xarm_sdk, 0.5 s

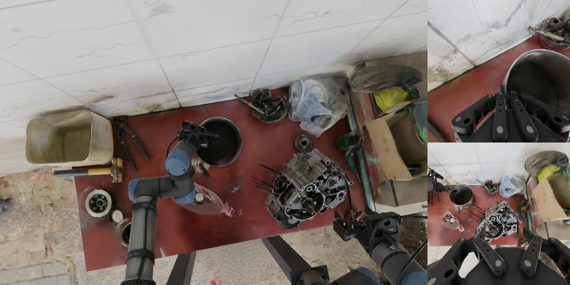R 372 -364 419, 47 1 -88, -1 -100 -1, 88. L 724 61 94, 40 -23 -89, -50 -87 0, 8. Camera 564 18 1343, 9 -2 -100, -18 -98 0
right.set_servo_cartesian([371.9, -363.5, 419.0, -179.1, -28.0, -0.9])
right.set_gripper_position(850)
left.set_servo_cartesian([723.6, 61.1, 93.6, -180.0, -27.1, -29.7])
left.set_gripper_position(79)

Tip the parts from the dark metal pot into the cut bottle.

left.set_servo_cartesian([722.8, 61.1, 65.2, -180.0, -27.0, -29.7])
left.set_gripper_position(1)
